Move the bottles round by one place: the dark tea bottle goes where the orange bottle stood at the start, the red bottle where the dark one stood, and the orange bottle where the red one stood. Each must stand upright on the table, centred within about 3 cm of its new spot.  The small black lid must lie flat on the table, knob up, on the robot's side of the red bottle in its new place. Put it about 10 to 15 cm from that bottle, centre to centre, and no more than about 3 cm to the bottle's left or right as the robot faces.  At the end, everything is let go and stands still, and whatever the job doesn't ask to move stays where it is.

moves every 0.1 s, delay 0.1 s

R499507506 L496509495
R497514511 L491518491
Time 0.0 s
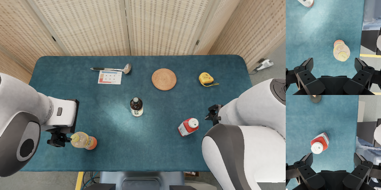C567 R556646275497600498497498400085e555557160 L431642280502600501500501400085e429559160

R494529522501500499500 L485530484499500501500
R491543531 L480540479
R489551533 L479538478
R488553532497501499500 L481532480
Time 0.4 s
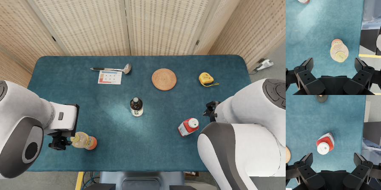C567 R555652282498600502498502400085e555555166 L428651276502600498501498400085e430559160

R489544526497501499500 L487519485
R490535521 L491509491
R492520514 L494503494502502502500
R494510510 L495501496502502502500
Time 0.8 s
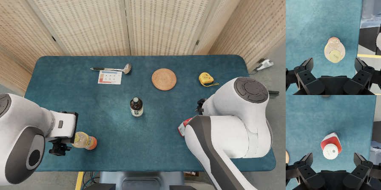C567 R553663288499600500498500400085e555551178 L426655273502600498501498400085e430559158

R496504507 L495501496
R496502505 L495502496
R496503504 L496502496
R496504503 L497502497
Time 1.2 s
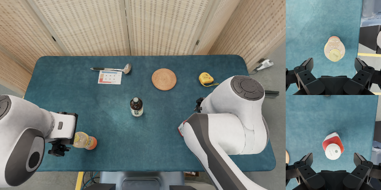C567 R552663289499600501498501400085e555551180 L425655273500600499500499400085e430560157

R496504503 L498501498
R497504503
R498503503
R500502502
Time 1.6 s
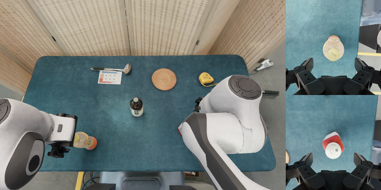C567 R551664289499600500497500400085e555551181 L425656272500600500499500400085e430561156

hold
hold
hold
hold
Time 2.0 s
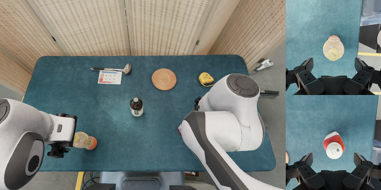C567 R551664290499600499497499400085e555550183 L425656272500600500500500400085e430561156

hold
R501506499501500500495 L501507501499500500493
R501513498501500500495 L502513501499500500493
R501519497500500500486 L503519501499500500480
R501524495499500500490 L503524501499500500486
R501523494499500500481 L503522501498500500474
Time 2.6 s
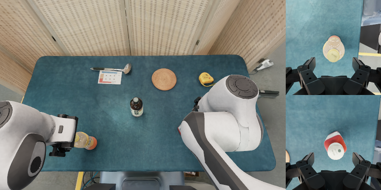C567 R551667290499600500497500400071e555550184 L425659272500600501499501400064e430561156

R501520494500500500490 L503520502498500500486
R501514495500500500490 L503514503498500500487
R501509495 L503509503
R501505495 L502506503
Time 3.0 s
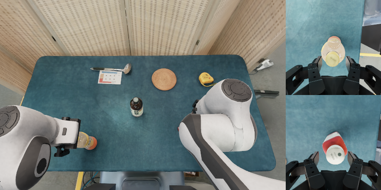C567 R551671290499600500497499400060e555550187 L425662272500600502499502400050e430560157

R501503496 L502505503
R501503496 L502504503
R501503496 L502504503
R501502496 L502504503
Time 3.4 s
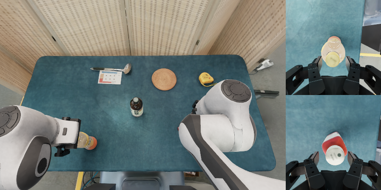C567 R551672290499600500497500400060e555550187 L425663272500600501499501400050e430560158

R501501497 L502503503
R501499498500500500460 L502501503498499500460
R501498499500500500460 L502499502499499500460
R501498500500500500460 L503497502500499500460
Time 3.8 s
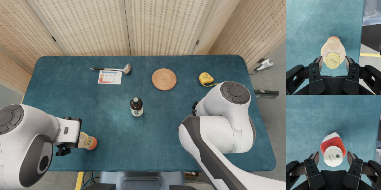C567 R551673289499600499497499400044e555550187 L425664272500600500499500400032e430559160

R501498500500500500460 L503497501500499500468
R501498500500500500463 L503498499500499500472
R501498500500500500463 L502499498500499500472
R501498500500500500463 L502499498500499500472
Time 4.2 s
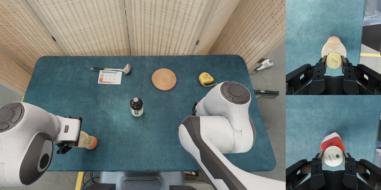C567 R551673289499600499497499400037e555550187 L425664273500600500499500400028e430558161

R501498500 L501499498
R501498500 L501499498
R500498500 L501499498
R500498500 L500499498
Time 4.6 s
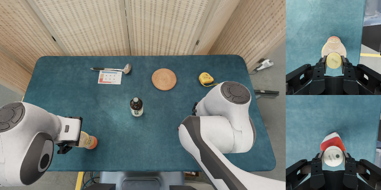C567 R551673289499600499497499400037e555550187 L425664273500600500500500400028e430558161

R500491500 L500493498
R500485500 L500486499
R500472500 L500474499
R500460501 L500463500
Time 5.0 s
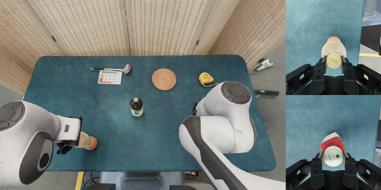C567 R552672288499600498497498400037e555550185 L425662273500600498500498400028e430559160

R499455503 L501460499
R499454504 L501461499
R499466504 L501474498
R499478503 L502486497
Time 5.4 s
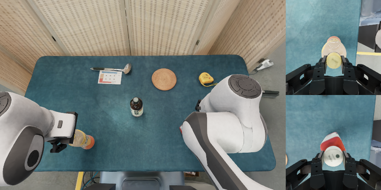C567 R552661288500600499497499400037e555551180 L425651273499600498500498400028e430560157

R499488503 L502495497
R499493503 L502499496
R499494503 L502499497
R499494504 L502499497
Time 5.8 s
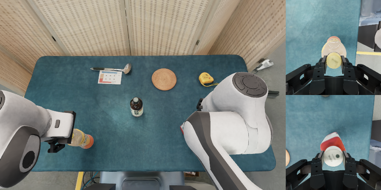C567 R552660288500600499497499400037e555551178 L425650273499600499500499400028e430561156

R499494504 L502499497
R499494504 L502499497
R499496503 L502500497
R499498501 L501500498
L501501498
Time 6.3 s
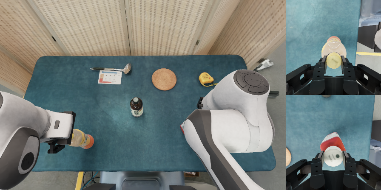C567 R552658289500600500497500400037e555551178 L426650272500600500500500400028e430561155

hold
hold
hold
hold
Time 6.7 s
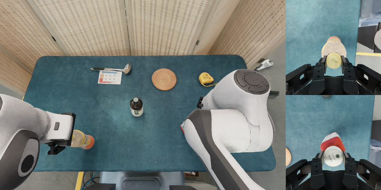C567 R551658289500600499498499400037e555551178 L426650272500600500500500400028e430562154

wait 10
R512501495 L510500503
R524501491 L521500504
R548501481 L543500506
R569499473 L560501508
R586497465 L574501510
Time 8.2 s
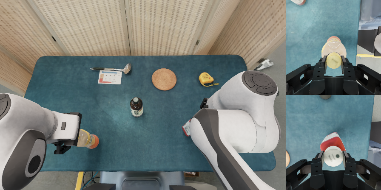C567 R560659287497600498498498400037e555552177 L436650273502600501499501400028e429562155

R592495460502500498490 L581502512
R591494459502500497490 L584503514
R587494459502500497490 L584503516
R575495464501500497490 L584504518497499501490
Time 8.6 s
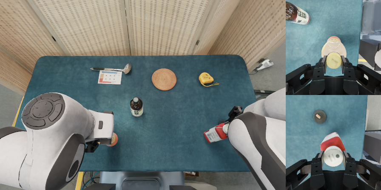C567 R589659277497600499497499400037e556553172 L461649275501600503499503400028e429559160

R566496469 L585505518497499500490
R550496477 L586505518496499500490
R540494484500499497490 L587505518496499500490
R526493492500499497490 L588505518496499500490
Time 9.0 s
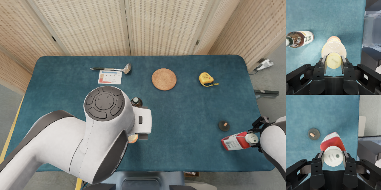C567 R605660269496600500497500400037e556553170 L486649278500600502498502400028e433553174

R518493497500499497490 L589505518497498500490
R512494500499499496490 L589505519497498500490
R510495500499500496490 L588505520
R510495500499500496490 L583505522
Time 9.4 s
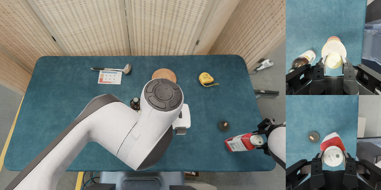C567 R607659269496600500497500400037e556553170 L513649280502600501499501400028e439551191

R510495500499500496490 L581506523
R509495500499500497490 L575507522
R506497500 L570508521
R504498499 L561513520
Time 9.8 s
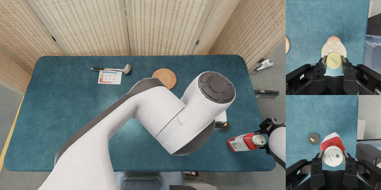C567 R609658269499600500498500400037e556553170 L536650284502600501499501400028e446552209

R501500499 L554516519
L540524518
L529530516
L515531515
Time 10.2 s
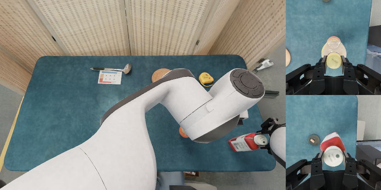C567 R609658269499600500498500400037e556553170 L550655286502600499499499400028e452557223

L506530515
L502524515
L500519515503499501490
L499512514503499501490
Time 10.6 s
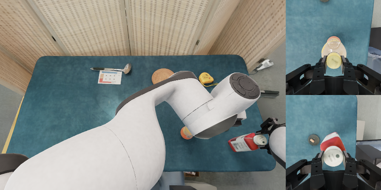C567 R609658269499600500498500400037e556553170 L553663286502600496499496400028e454560229

L498508513504499502490
L497506513504499502490
L497505513504499502490
L497504513504499502490
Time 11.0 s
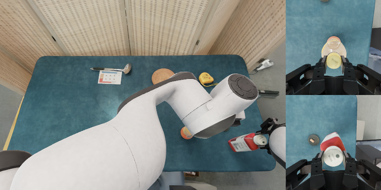C567 R609658269499600500498499400037e556553170 L553663286502600496499496400028e455560229

L496504513503499502490
L498504511
L500503507
L502502504501500500528
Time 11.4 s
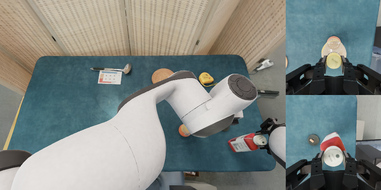C567 R609658268499600499498499400037e556553170 L551664289500600499500499400028e455561230

L503501502500500499528
L502501500500500500528
L500500500500500500520
L500499500500500500508
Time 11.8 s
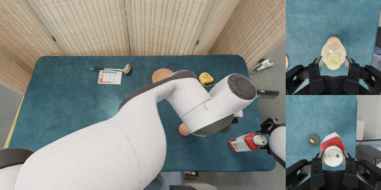C567 R609658269499600499498499400037e556553170 L552665289500600500500500400056e455561230

hold
hold
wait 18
L497489500500500500529
L495478501500500500529
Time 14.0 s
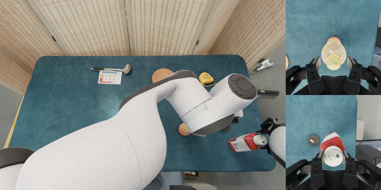C567 R609658269499600499498499400037e556553170 L552665290500600500500500400058e455561230

L481467508500500500527
L468460514500501499514
L448467522
L431479528
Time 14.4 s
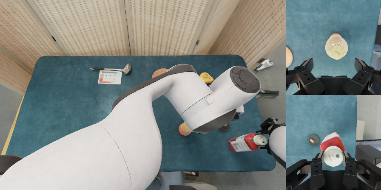C567 R609658269499600499498499400037e556553170 L546655294499600501500501400085e452558226

L419493530
L415503529
L417507527
L421507527
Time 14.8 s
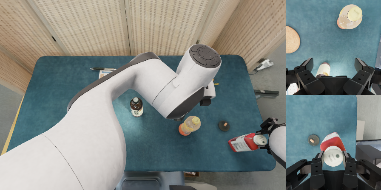C567 R609658269500600499498499400037e556553170 L520653304498600500500500400085e445554219

L425507526
L428506526
L438509522
L447511519
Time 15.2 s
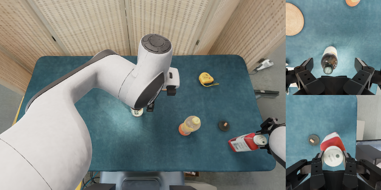C567 R609658269500600499498499400037e556553170 L496655314498600499500499400085e441553216

L467516510500500497500
L482519504500501497500
L495515499500501497500
L502510498500501497500
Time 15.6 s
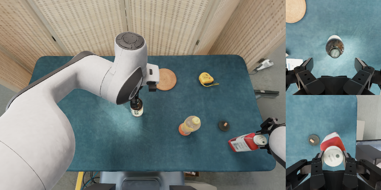C567 R609658269500600499498499400037e556553170 L486659316498600499501499400085e439552216

L504506499500501497500
L504504500501501497500
L504504501501501497500
L504504500501501497500
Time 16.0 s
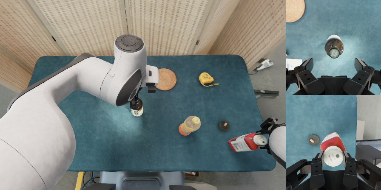C567 R609658269500600499498499400037e556553170 L486659316498600499501500400085e439552216

L503504499500501497500
L502503499
hold
hold
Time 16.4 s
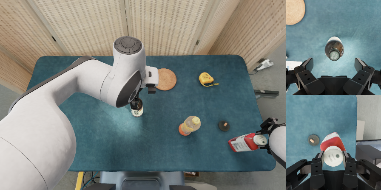C567 R609658269500600499498499400037e556553170 L487661316500600500500500400085e439552216

hold
hold
hold
hold
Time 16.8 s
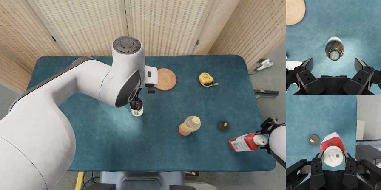C567 R609658269500600499498499400037e556553170 L487661316501600500500500400085e439552216

hold
hold
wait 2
L500507500500500500493
L500516499500500500493
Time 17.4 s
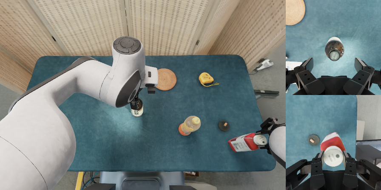C567 R609658269500600499498499400037e556553170 L487661316501600500500500400084e439552216

L500523499500500500480
L501528499499500501486
L501526500499500501474
L502523502499500501486
